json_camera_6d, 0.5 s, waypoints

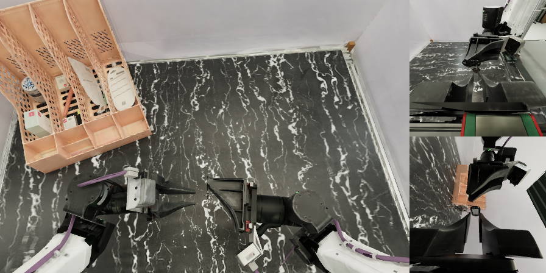R 17 110 563, -100 -8 5, -1 -40 -92, 21. L -34 131 560, 100 -6 4, 7 91 -40, 17. Camera 750, 0 -38 -92
{"right": {"position": [0.017, 0.110, 0.563], "rotation": [-0.092, 0.913, -0.398, -0.012, -0.401, -0.916], "gripper": 0.021}, "left": {"position": [-0.034, 0.131, 0.560], "rotation": [0.011, -0.404, -0.915, 0.069, 0.913, -0.403], "gripper": 0.017}}

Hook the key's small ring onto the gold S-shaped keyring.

{"right": {"position": [0.017, 0.110, 0.562], "rotation": [-0.092, 0.914, -0.395, -0.010, -0.398, -0.917], "gripper": 0.015}, "left": {"position": [-0.008, 0.128, 0.560], "rotation": [0.005, -0.396, -0.918, 0.071, 0.916, -0.394], "gripper": 0.017}}
